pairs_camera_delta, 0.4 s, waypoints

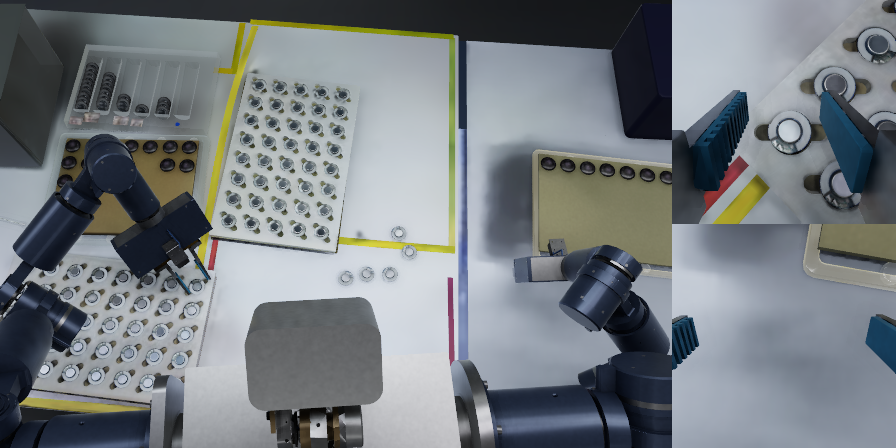R 394 90 1159, -2 11 99, 100 -4 2, 91. L -270 109 1164, 35 74 58, -79 56 -24, 39. Camera 1155, 0 -40 -92

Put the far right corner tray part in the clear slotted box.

R: position x=+2 y=+1 z=+1 rotation rx=+0.0 ry=+0.1 rz=+0.1 | L: position x=-6 y=+12 z=+28 grip=+1
